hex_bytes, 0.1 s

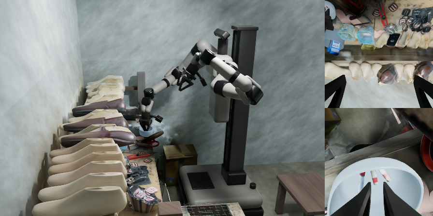R -104 825 1834, 1 100 0, -25 0 -97, 16. L 91 452 1574, -57 82 -2, 7 2 -100, 89. Camera 859, 0 34 94, 100 0 0

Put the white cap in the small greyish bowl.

7FD7F9802800800800C3A800800800800800800023
